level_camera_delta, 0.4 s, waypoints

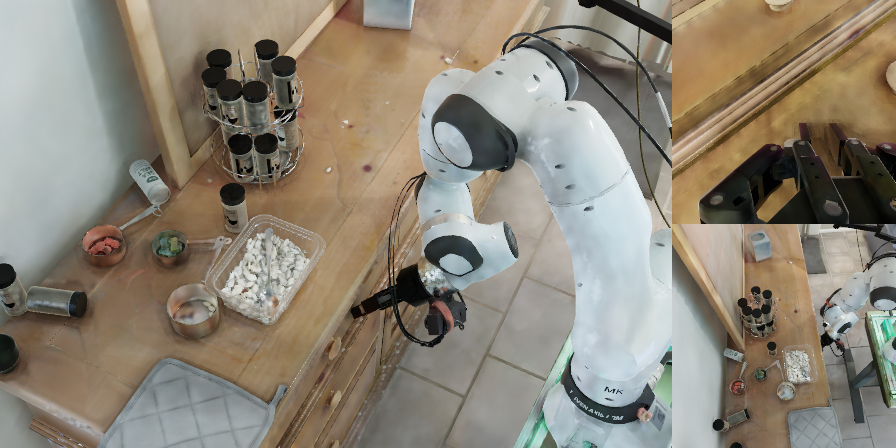R 49 1369 928, -76 65 0, -50 -59 -63, 22. Camera 1462, 0 77 64, 100 0 0

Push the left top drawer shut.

R511497495498501497504
